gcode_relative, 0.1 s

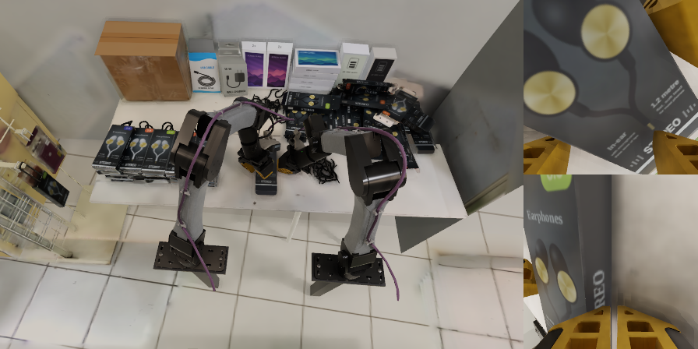R 315 -18 29, -3 68 -73, -2 -73 -68, 0. L 283 53 48, -32 -24 -92, -55 -74 38, 50. Camera -176 28 894, 47 2 -88, 7 -100 2

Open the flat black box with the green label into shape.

T1 G91 G1 X0.6 Y-3.3 Z4.1 A-0.2 B-0.1 C0.0 S0.0
T2 G91 G1 X0.4 Y3.4 Z4.7 A0.0 B-0.3 C0.1 S49.7
